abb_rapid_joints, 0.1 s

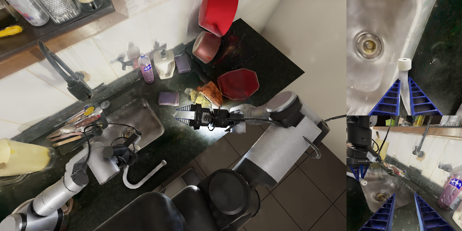R joints 113 -122 -53 -106 -56 -76 -102, 325 -270 136, 62 78 6, 73 -60 33, 40. L joints -73 41 -60 -114 72 87 72, 312 13 17, 8 -20 -98, -94 -35 0, 17. Camera 164 -137 754, 26 -17 -95, -57 -82 0
T_ROB_R: MoveAbsJ [112.5,-121.7,-52.9,-106.0,-55.6,-75.8,-102.3], vmax, fine, tool0;
T_ROB_R: g_MoveTo 39.7;
T_ROB_L: MoveAbsJ [-73.4,41.2,-60.3,-114.2,71.8,87.5,72.4], vmax, fine, tool0;
T_ROB_L: g_MoveTo 17.1;

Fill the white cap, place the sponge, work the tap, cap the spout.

T_ROB_R: g_MoveTo 39.8;
T_ROB_L: g_MoveTo 36.3;
